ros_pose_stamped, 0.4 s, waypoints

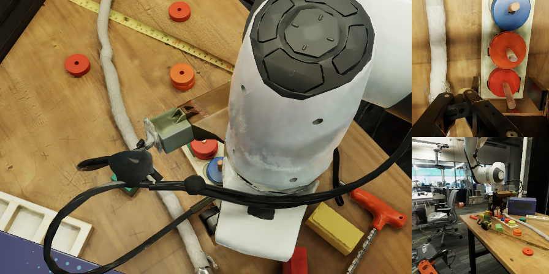R 609 147 25, 0 0 -100, -94 33 0, 56. Camera 777 203 560, -36 -29 -88, -66 75 2
pose: {position: {x: 0.6093, y: 0.1472, z: 0.0254}, orientation: {x: -0.577, y: 0.817, z: -0.001, w: 0.001}}
gripper: {position: 0.0559}

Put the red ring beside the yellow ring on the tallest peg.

pose: {position: {x: 0.5979, y: 0.1197, z: 0.0558}, orientation: {x: -0.577, y: 0.817, z: 0.001, w: -0.002}}
gripper: {position: 0.0552}
